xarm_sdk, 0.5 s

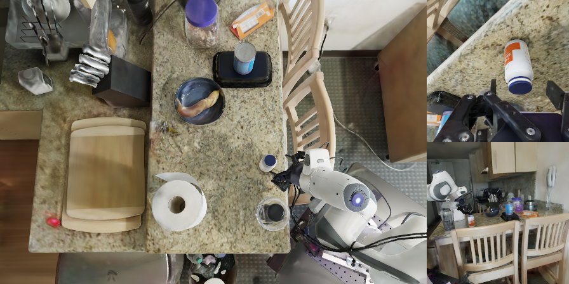R 445 -2 124, 51 -6 -86, 10 99 -1, 71. Camera 502 263 1253, 14 -17 -98, -79 -61 -1
arm.set_servo_cartesian([444.9, -2.4, 124.2, -179.3, 30.8, 174.6])
arm.set_gripper_position(679)

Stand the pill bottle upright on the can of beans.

arm.set_servo_cartesian([443.0, 4.3, 126.4, -179.9, 32.2, 174.6])
arm.set_gripper_position(682)
